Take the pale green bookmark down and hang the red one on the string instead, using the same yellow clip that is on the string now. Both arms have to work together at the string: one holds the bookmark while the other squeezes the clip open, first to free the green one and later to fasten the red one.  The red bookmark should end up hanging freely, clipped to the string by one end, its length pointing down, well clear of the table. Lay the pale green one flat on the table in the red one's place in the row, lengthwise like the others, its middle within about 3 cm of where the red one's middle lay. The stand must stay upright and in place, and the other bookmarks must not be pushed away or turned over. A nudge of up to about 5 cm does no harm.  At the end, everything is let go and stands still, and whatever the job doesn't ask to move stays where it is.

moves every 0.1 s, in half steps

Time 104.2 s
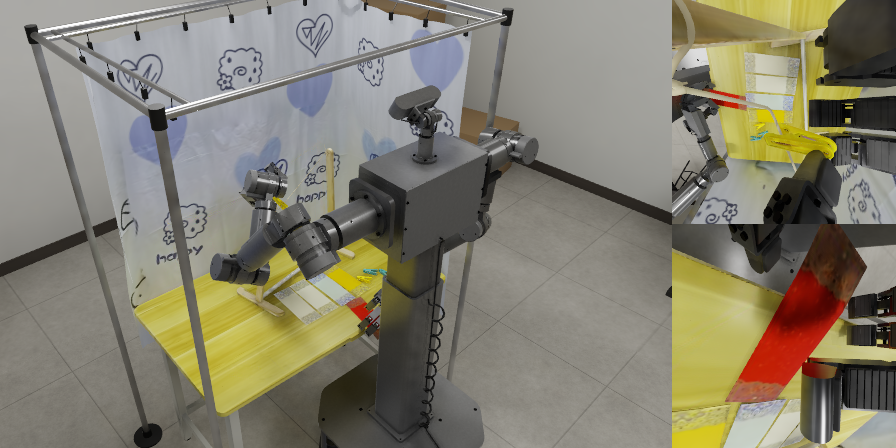C534 R540862629468594509588526541085e622781663 L454762672574565518435562543000e444756569

hold
R500500500500500500489
R500500500500500500489
R500498500500500500489
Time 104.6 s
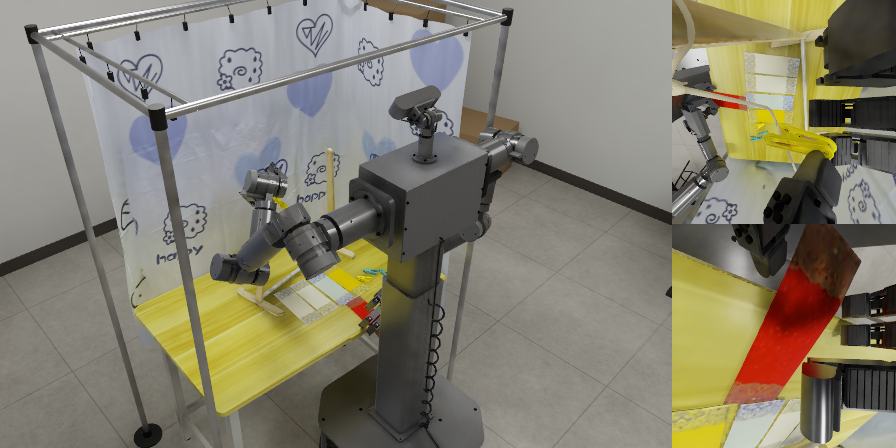C534 R540862629468594509588526541067e622781663 L454762672574565518435562543000e444756569

R500498500500500500487
R500500500500500500489
R500500500500500500489
R500498500500500500483
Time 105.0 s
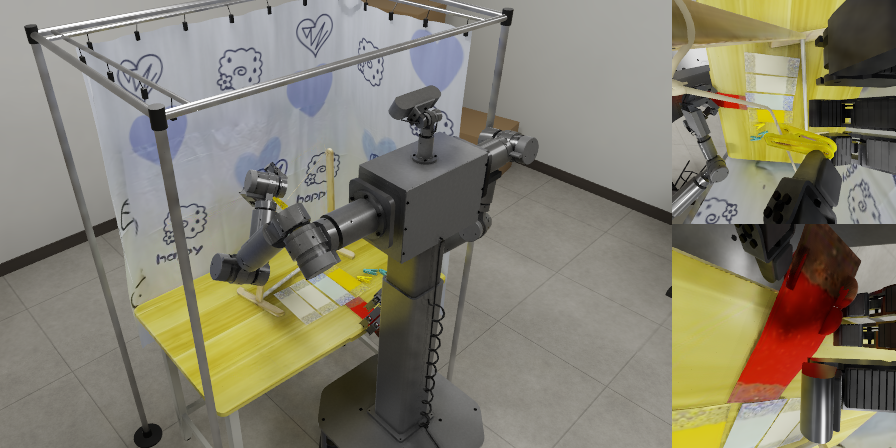C534 R540862629468594509588526541059e622781663 L454762672574565518435562543000e444756569

R500498500500500500484
R500498500500500500484
hold
hold
